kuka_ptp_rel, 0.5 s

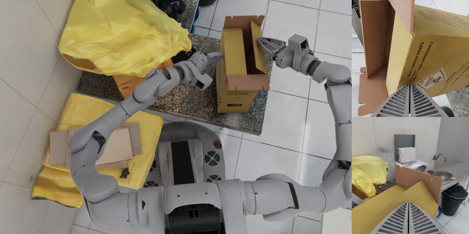R joints -94 -62 27 -105 51 -38 40, 610 -349 447, 77 52 -37, 56 -83 1, 0. L joints 41 32 58 -108 38 4 -37, 595 -193 381, 51 -76 -41, -22 34 -91, 0. Camera -46 30 1442, 34 -1 -94, -9 -100 -2

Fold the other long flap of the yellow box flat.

R: PTP_REL {A1 -0.20, A2 0.99, A3 -1.19, A4 -1.18, A5 -0.23, A6 0.38, A7 -1.51}
